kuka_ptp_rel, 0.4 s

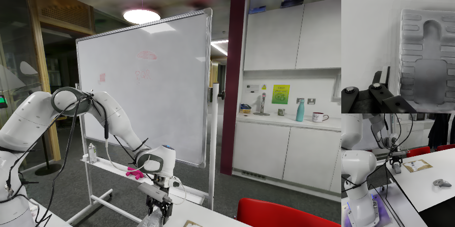R joints -28 37 -18 -113 2 134 -38, 359 -418 33, -27 4 -96, 14 99 0, 75. Camera -167 -781 668, 86 47 -20, 47 -88 -1

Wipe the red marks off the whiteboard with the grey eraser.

PTP_REL {A1 0.14, A2 -0.54, A3 -0.11, A4 -0.23, A5 -0.17, A6 -0.30, A7 0.12}
GRIP(15.2)
